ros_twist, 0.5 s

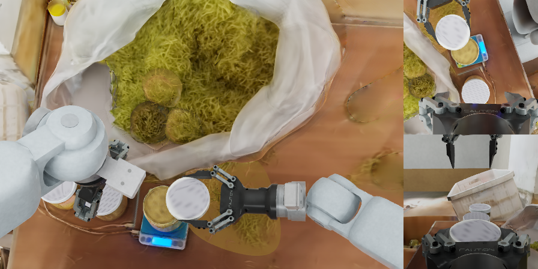R 326 31 167, -2 98 -21, 100 3 0, 87. L 313 160 270, 0 0 -100, -94 34 0, 101. Camera 133 -27 1250, 29 3 -96, 10 -100 0

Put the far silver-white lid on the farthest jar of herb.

right_twist: {linear: {x: -0.018, y: 0.076, z: -0.022}, angular: {x: 0.02, y: 0.00, z: 0.01}}
right_gripper: {position: 0.080}
left_twist: {linear: {x: 0.000, y: 0.000, z: 0.000}, angular: {x: 0.00, y: 0.00, z: 0.00}}
left_gripper: {position: 0.101}
